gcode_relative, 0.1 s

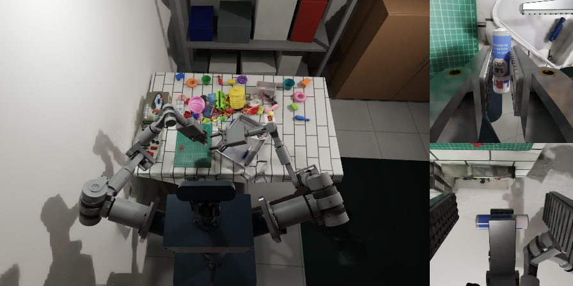R 424 10 163, -1 90 -43, -100 0 1, 66. L 423 44 180, 0 -42 -91, 0 -91 42, 12. Camera -200 -37 1321, 47 2 -88, 0 -100 -2

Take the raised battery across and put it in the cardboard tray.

T1 G91 G1 X0.0 Y0.0 Z0.0 A0.0 B0.0 C0.0 S67.3
T2 G91 G1 X3.3 Y2.2 Z-0.2 A0.0 B0.1 C0.3 S6.6
